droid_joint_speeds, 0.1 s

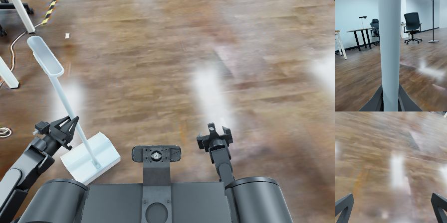R joints 4 12 4 -105 5 2 33, 445 -235 308, 93 -1 -37, 10 -95 29, 99. L joints -24 -53 18 128 51 -11 -3, 342 281 556, 84 -52 13, -50 -85 -14, 15. Camera -114 -12 1151, 63 -2 -78, -3 -100 1

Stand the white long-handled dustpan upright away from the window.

[0.00, 0.00, 0.00, 0.00, 0.00, 0.00, 0.00, 0.01, 0.03, 0.01, -0.04, 0.02, -0.01, 0.02, -0.01, 1.00]
